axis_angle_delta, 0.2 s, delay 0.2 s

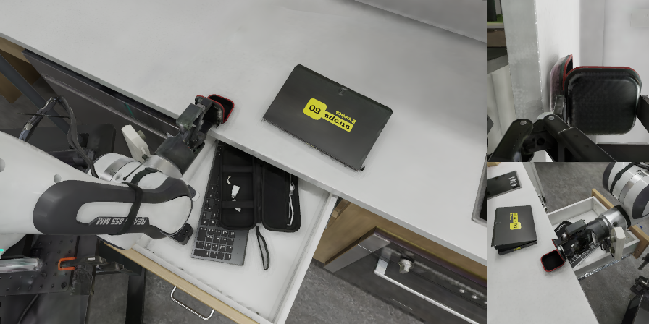R 497 183 54, 51 85 -11, 8 8 99, 69. Camera 557 -244 658, 2 44 -90, 100 -6 -1

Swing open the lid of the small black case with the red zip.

position: 0.9 -0.2 0.3; rotation: 0.23 -0.93 -0.29 2.3; gripper: 2.9
